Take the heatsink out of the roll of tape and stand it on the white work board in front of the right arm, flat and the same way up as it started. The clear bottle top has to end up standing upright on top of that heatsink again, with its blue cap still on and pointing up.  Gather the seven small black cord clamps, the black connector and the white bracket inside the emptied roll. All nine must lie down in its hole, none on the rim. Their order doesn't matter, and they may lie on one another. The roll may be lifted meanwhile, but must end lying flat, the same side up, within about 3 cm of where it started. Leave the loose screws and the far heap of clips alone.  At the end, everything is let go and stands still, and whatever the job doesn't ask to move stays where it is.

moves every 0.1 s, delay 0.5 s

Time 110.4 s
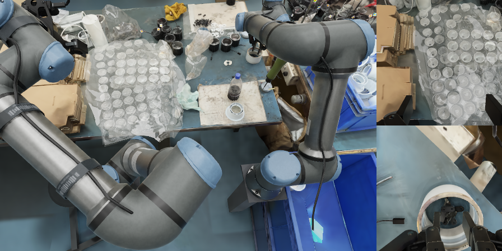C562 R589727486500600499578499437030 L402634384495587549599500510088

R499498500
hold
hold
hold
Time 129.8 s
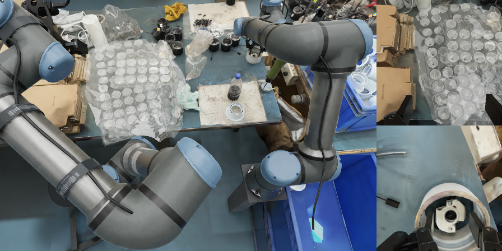C562 R588732485500600500596500471046 L402634384495587549599500510088

hold
hold
R500493500
R500487500
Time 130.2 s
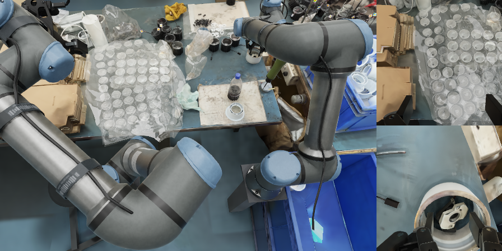C562 R588732485500600500596500471046 L402634384495587549599500510088

R500482501
R500482501
R500484501
R500490501
R500496501
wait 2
R493477490
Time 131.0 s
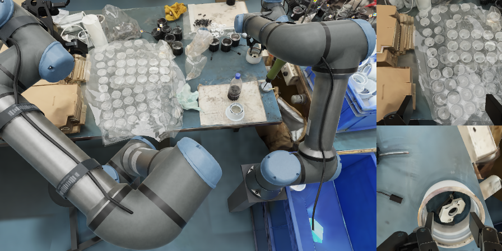C562 R588727485500600500596500471046 L402634384495587549599500510088

R480437469
R475422459
R484450473
R496486491
hold
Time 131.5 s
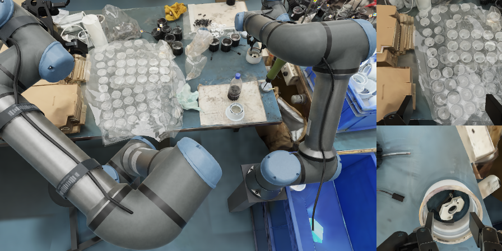C562 R588725484500600500596500471046 L402634384495587549599500510088

hold
hold
hold
hold
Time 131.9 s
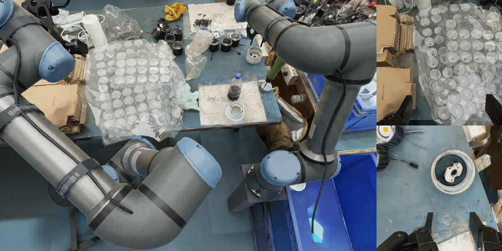C562 R582704474500600501596500471046 L402634384495587549599500510088

hold
hold
hold
hold
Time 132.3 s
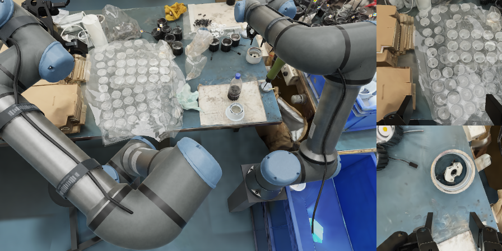C562 R582704474500600500596500471046 L402634384495587549599500510088

hold
hold
hold
hold
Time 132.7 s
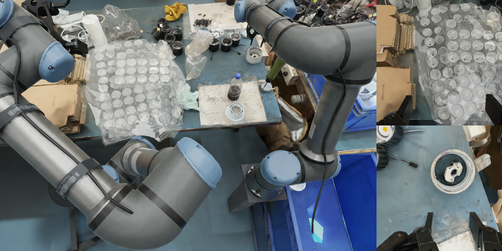C562 R582704474500600500596500471046 L402634384495587549599500510088

hold
hold
hold
hold
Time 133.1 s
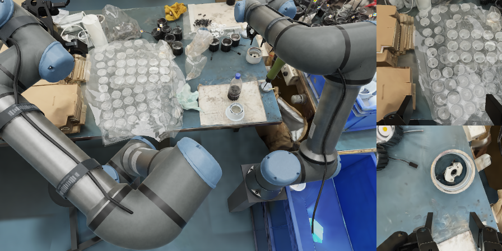C562 R582704474500600500596500471046 L402634384495587549599500510088

done
